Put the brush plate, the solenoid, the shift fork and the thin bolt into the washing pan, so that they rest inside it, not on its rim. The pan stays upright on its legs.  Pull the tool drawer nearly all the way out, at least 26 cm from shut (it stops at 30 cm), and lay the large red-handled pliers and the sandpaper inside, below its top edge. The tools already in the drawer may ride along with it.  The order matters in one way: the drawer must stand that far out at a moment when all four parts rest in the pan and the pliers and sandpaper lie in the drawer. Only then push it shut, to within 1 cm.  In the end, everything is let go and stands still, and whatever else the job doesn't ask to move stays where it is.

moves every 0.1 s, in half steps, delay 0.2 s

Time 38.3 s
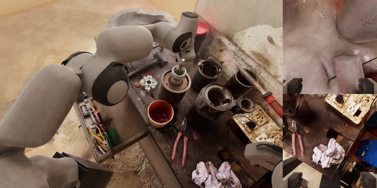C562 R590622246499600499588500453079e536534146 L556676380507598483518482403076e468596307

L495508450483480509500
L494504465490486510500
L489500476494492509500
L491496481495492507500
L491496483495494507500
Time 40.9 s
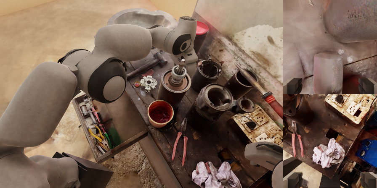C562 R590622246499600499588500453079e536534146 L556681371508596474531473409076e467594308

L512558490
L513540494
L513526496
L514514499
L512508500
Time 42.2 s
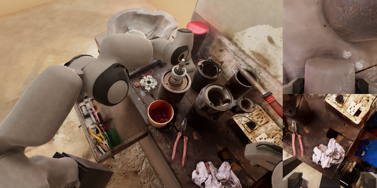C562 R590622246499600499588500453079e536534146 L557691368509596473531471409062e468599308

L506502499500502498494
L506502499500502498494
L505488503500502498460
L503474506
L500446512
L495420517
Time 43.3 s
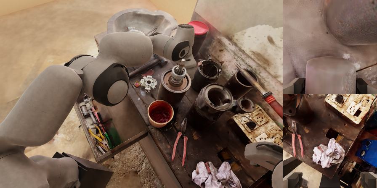C562 R590622246499600499588500453079e536534146 L558685372510596474530472409062e468598308

L487450496
L489452496
L489452496
L489454498
L491460498
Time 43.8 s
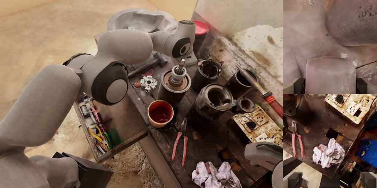C562 R590622246499600499588500453079e536534146 L557682372509596473530472409062e467596308

L493474497
L497490494
L499502492
L501510496
L502510500
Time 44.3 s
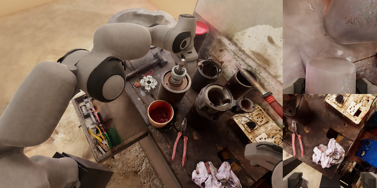C562 R590622246499600499588500453079e536534146 L556676372509596472530471409062e466593308

L503506504
L503502508
L503500508
L503500506
L503500504
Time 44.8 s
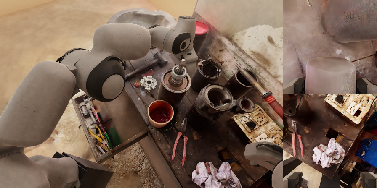C562 R590622246499600499588500453079e536534146 L556677371509596472530471409062e466592308

L503502504
hold
hold
hold
hold
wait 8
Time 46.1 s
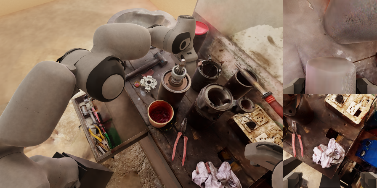C562 R590622246499600499588500453079e536534146 L556677372509596472530471409062e466592308

hold
L502498498
L502498498
hold
hold
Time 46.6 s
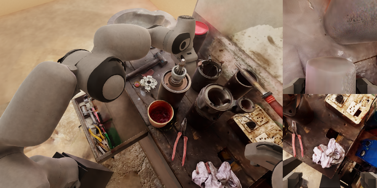C562 R590622246499600499588500453079e536534146 L556677372510596472530471409062e466593308

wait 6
L497472507502502500490
L493446516
L486408535510510498490
L480376548516518499490
L461356566524526500490
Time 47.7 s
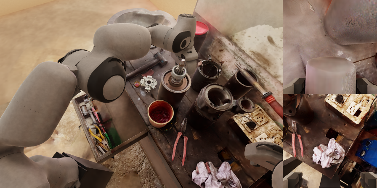C562 R590622246499600499588500453079e536534146 L556673374510596473529472409062e466591308

L445348577531532502490
L425360591538538505490
L410374600538542505490
L397404612538546505490
L390430622538548505490
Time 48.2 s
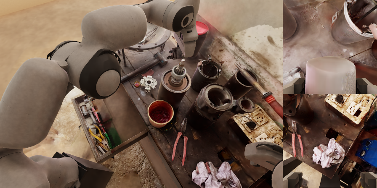C562 R590622246499600499588500453079e536534146 L550647388509599489509488401062e462584308

L385462629540550505490
L386482635542550505490
L397504625540550505490
L405520615540548507490
L426544597538546507490
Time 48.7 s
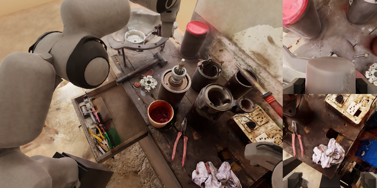C562 R590622246499600499588500453079e536534146 L530637413508599509479511403062e455580311

L444562585538544509490
L467580567534538510490
L483588554530534509490
L495586540526526507490
L500580533522522508490
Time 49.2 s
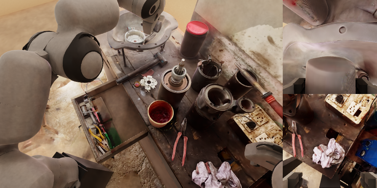C562 R590622246499600499588500453079e536534146 L519648429509596526455528415062e450584315

L501566526518516507490
L502554524515512505490
L504536524513508504490
L506524523513506504490
L502520520511506504490
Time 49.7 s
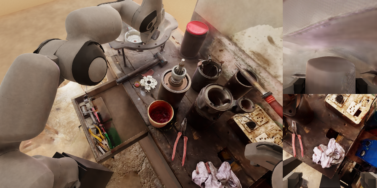C562 R590622246499600499588500453079e536534146 L519662431510595531448531420062e451591317

L499522518511506504490
L497518517509504504490
L497516515509504502490
L496514513509504502490
L496514511507504503490
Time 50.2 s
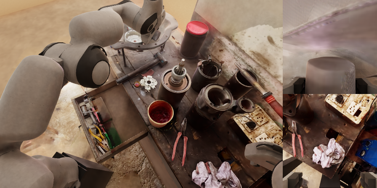C562 R590622246499600499588500453079e536534146 L520663433510594532448532421062e452595318

L496514511507504505514
L496514511507504503513
L498512509507504503513
L497512505
L498518498
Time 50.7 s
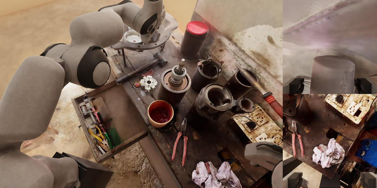C562 R590622246499600499588500453079e536534146 L520662434509593535446534423074e452596318

L497520496
L497516496
L497510496
hold
hold
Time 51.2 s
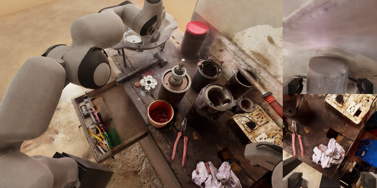C562 R590622246499600499588500453079e536534146 L520665434509593535446534423074e452597318

L500496498
L500496498
L500496498
L500496498
L500496498
L500496498
L502496498
L502496498
L500496498
L500496498
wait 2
L499502496
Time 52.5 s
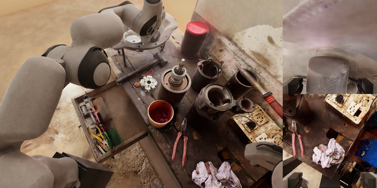C562 R590622246499600499588500453079e536534146 L520665435509593535446535424074e452597318

L499502496
L499502496
L499486494
L497470492
L496454489
L493446485
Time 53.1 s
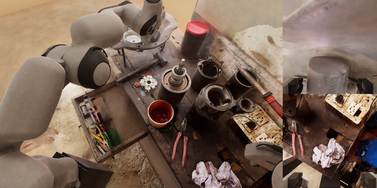C562 R590622246499600499588500453079e536534146 L520664434509593535446535424074e451595318

L493434471493486497500
L490426457489474496500
L490426435484454491500
L491428416481440487500
L490440402479430484500
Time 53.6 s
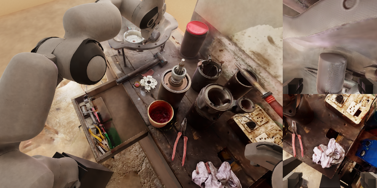C562 R590622246499600499588500453079e536534146 L519651431507594534452533419074e450585315

L489452394479424484500
L485468393481422485500
L481478396485420486500
L479490398488418488500
L479494398490418488500
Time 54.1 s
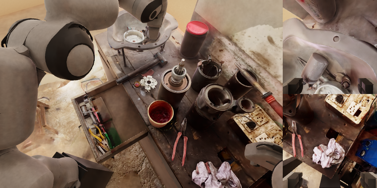C562 R590622246499600499588500453079e536534146 L520641415503597525494526404074e448567307

L480500400492416487500
L482502404494416487500
L483506408494418487500
L484510411495418485500
L485516415497418484500
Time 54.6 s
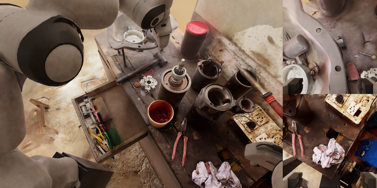C562 R590622246499600499588500453079e536534146 L518642396496598519542519411074e448555298

L483522420497416484500
L483534428495416485500
L484544434495416485500
L485562450495416485500
L485576460493418485500
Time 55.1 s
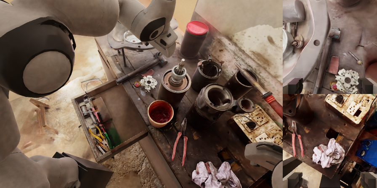C562 R590622246499600499588500453079e536534146 L515648380494599513580513441074e448549291

L485592472493418485500
L487602484491418485500
L491606498492422487500
L495606505492428489500
L500590512494442491500
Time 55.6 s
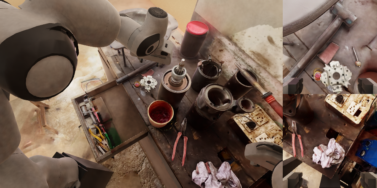C562 R590622246499600499588500453079e536534146 L511663371496600503598505483074e450550290

L505574515497452492500
L509546519501466494500
L512522522503476495500
L515508524505484495500
L515504524505486495500
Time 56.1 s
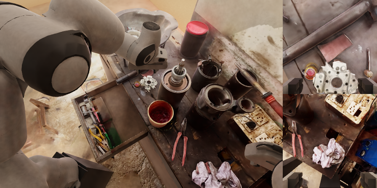C562 R590622246499600499588500453079e536534146 L509676370497600497600503506074e452555294

L515504524505488495500
L515504524505488495500
L512504522504490497500
L511506516502494498500
L508508511
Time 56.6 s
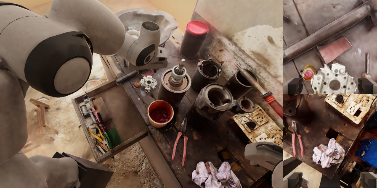C562 R590622246499600499588500453079e536534146 L510675371499600499599501510074e453555294

L505508507
L501506504
hold
hold
L498496498
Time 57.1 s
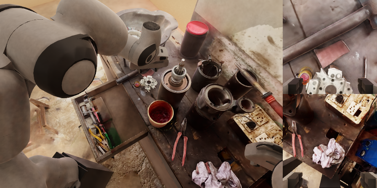C562 R590622246499600499588500453079e536534146 L511677373500600499599501512074e455557295

L498496498
L497496496
L497496496
L497496496
L497496496
L497496496
L495516497
L495534497
L495554497
L495570497
L496574499
L498570500
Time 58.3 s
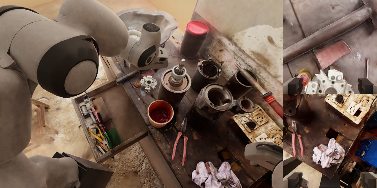C562 R590622246499600499588500453079e536534146 L510681373500600499599500512074e456559296

L500554502
L503540504
L505526507
L506518509
L506514509
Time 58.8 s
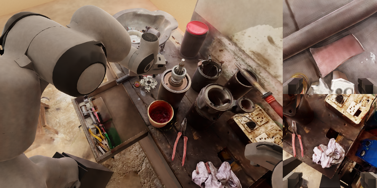C562 R590622246499600499588500453079e536534146 L509690372499600499599501512074e458563299

L506512509
L505512507
L505512507
L505512507500500500474
L505512507500500500474
L503510506500500500489
L502508502
L500508500
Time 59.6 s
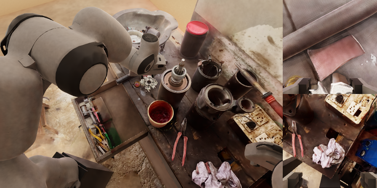C562 R590622246499600499588500453079e536534146 L510690373499600499599501512051e458564299

L500508500
L498494498500500500460
L497478496
L495450495
L492422491
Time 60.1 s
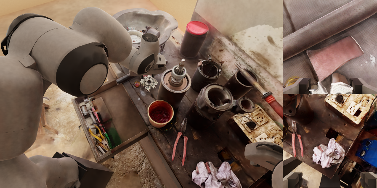C562 R590622246499600499588500453079e536534146 L510690373500600500599501512051e458564299

L492406489
L489396486
L487410482
L482432481
L480452477
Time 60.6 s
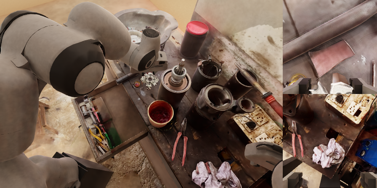C562 R590622246499600499588500453079e536534146 L511682374500600500599500512051e457561298

L480466477
L480468477
L482466479
L482466481
L487468486
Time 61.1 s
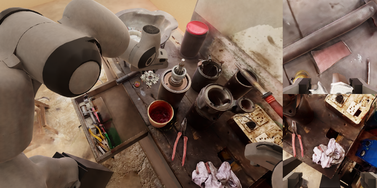C562 R590622246499600499588500453079e536534146 L511681373500600499599500512051e455559296

L492474491
L497484496
hold
L503506504
L503510504
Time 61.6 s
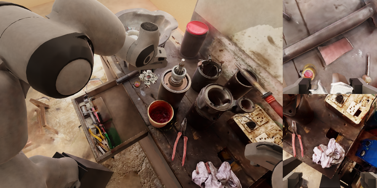C562 R590622246499600499588500453079e536534146 L509675371500600499599500513051e454555294

L505510505
L505508505
L505508507
L505508507
L505508507
L505506507
L505504507
L506502509
L505500507
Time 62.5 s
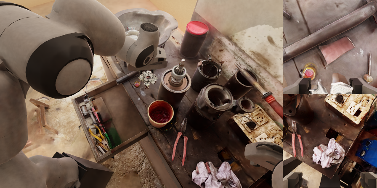C562 R590622246499600499588500453079e536534146 L508676371499600499599501512051e454555294

L503500506
hold
hold
hold
hold
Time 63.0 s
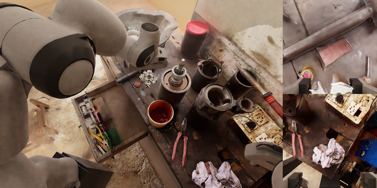C562 R590622246499600498588500453079e536534146 L509676372500600500599500512051e453555294

L496472499
L494444499
L486400511502500502490
L477362518503500504490
L467332530505498505490
L460322540507498505490
L456332559509498506490
L454350573511498506490
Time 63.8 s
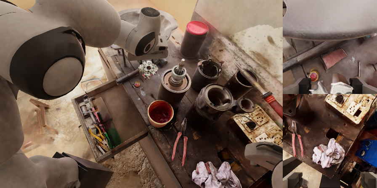C562 R590622246499600498588500453079e536534146 L507656379498600504599501512051e450550290

L455386600514498508490
L455416620514496508490
L454448640514496508490
L455474657516498509490
L457506666518498509490
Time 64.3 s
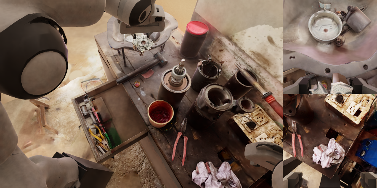C562 R590622246499600498588500453079e536534146 L499632398494599516599504516051e447548290

L460526670520498511490
L464548659522498508490
L466560650524500508490
L472570625519500505490
L474572602517500505490
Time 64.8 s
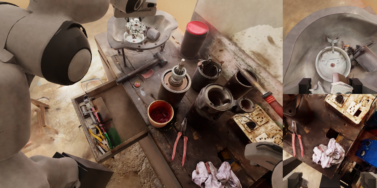C562 R590622246499600498588500453079e536534146 L490635426487595530598508519051e449562303

L481562573511502502490
L487552551508502501490
L490536532
L492522524
L491512518
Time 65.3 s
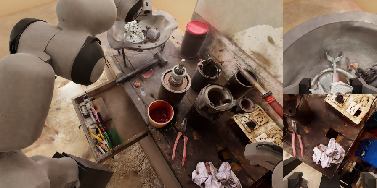C562 R590622246499600498588500453079e536534146 L487649439485592537598509519051e451576311

L489508516
L488504514
L486502513
L488500510
L488500510
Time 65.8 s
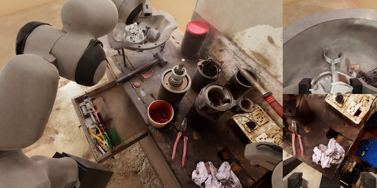C562 R590622246499600498588500453079e536534146 L487651440485592537598509519051e452579312

L488498510500498498517
L488498510500498498517
L489500508500498498516
L495502505
L500506500
